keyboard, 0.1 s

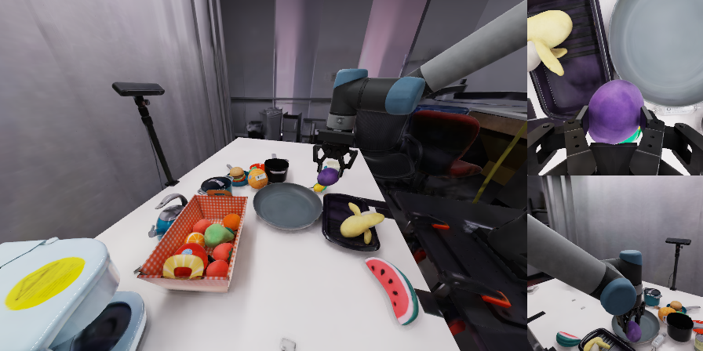R 229 285 513, 0 100 0, -88 0 48, 54. Camera 427, 0 50 86, 100 0 0

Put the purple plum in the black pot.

> x40
